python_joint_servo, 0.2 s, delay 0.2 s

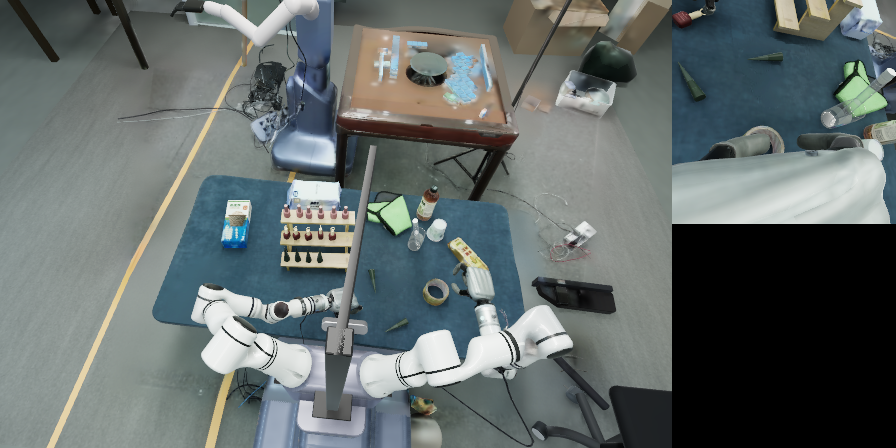R joints 22 -56 -15 -107 -76 92 10, 339 -374 226, 37 55 -75, 91 -7 40, 26, tips -3 100 121, -12 126 142, -19 82 91, -37 86 78, -52 84 64. L joints -35 -103 -21 -97 57 20 78, 235 -30 41, -20 -19 -96, 69 -72 0, 24, tips -30 94 116, -26 115 153, -7 83 92, 3 93 75, 22 92 73. Camera -185 -1 1327, 54 4 -84, 10 -99 2
right.servo_j([0.379, -0.974, -0.268, -1.871, -1.331, 1.607, 0.167])
right.gripper.move(0.026)
right.move_thumb(-0.003, 0.100, 0.121)
right.move_index(-0.012, 0.126, 0.142)
right.move_middle(-0.019, 0.082, 0.091)
right.move_ring(-0.037, 0.086, 0.078)
right.move_little(-0.052, 0.084, 0.064)
left.servo_j([-0.606, -1.805, -0.367, -1.690, 1.000, 0.342, 1.359])
left.gripper.move(0.024)
left.move_thumb(-0.030, 0.094, 0.116)
left.move_index(-0.026, 0.115, 0.153)
left.move_middle(-0.007, 0.083, 0.092)
left.move_ring(0.003, 0.093, 0.075)
left.move_little(0.022, 0.092, 0.073)

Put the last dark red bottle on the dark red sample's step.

right.gripper.move(0.031)
left.servo_j([-0.595, -1.835, -0.372, -1.656, 1.031, 0.317, 1.341])
left.gripper.move(0.029)
